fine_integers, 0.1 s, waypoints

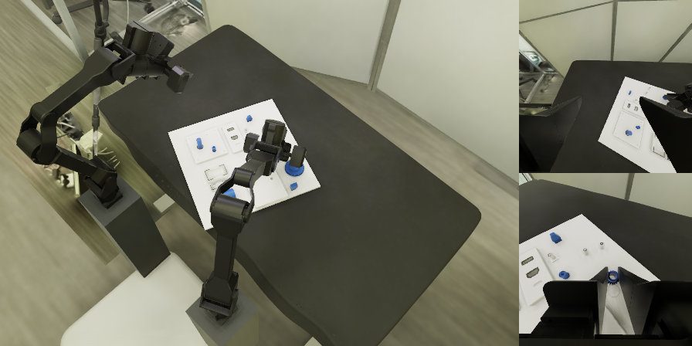R 472 -31 58, 66 30 -69, 41 -91 0, 12. L 352 255 293, 78 1 -62, 0 -100 -1, 86. Camera -127 -505 1178, 37 35 -86, 68 -73 0
47174,-3137,5776,-26765,-5785,-11526,1165,35221,25539,29335,-28226,0,-13596,8592

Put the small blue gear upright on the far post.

51261,-230,6115,-26770,-5668,-11583,0,35219,25567,29322,-28222,-10,-13590,8592
